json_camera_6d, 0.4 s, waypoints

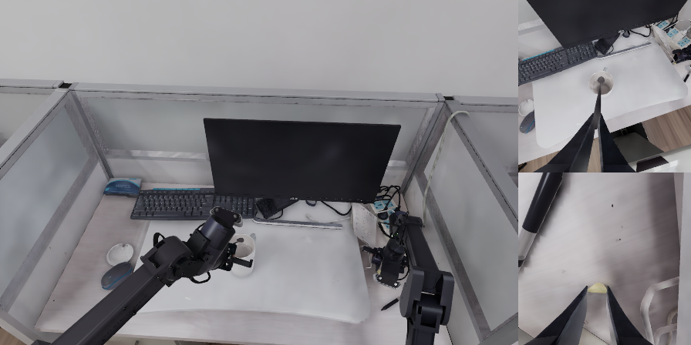R 406 322 1083, -7 73 68, -92 -31 23, 27. L -83 192 805, 21 12 97, 95 23 -23, 9. Camera 1009, 0 -71 -71
{"right": {"position": [0.406, 0.322, 1.083], "rotation": [-0.379, 0.615, -0.692, -0.922, -0.309, 0.231], "gripper": 0.027}, "left": {"position": [-0.083, 0.192, 0.805], "rotation": [0.252, -0.965, 0.065, 0.946, 0.232, -0.228], "gripper": 0.009}}

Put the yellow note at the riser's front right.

{"right": {"position": [0.401, 0.289, 1.017], "rotation": [-0.387, 0.619, -0.683, -0.920, -0.307, 0.243], "gripper": 0.021}, "left": {"position": [-0.059, 0.188, 0.814], "rotation": [0.222, -0.975, 0.008, 0.955, 0.216, -0.201], "gripper": 0.000}}
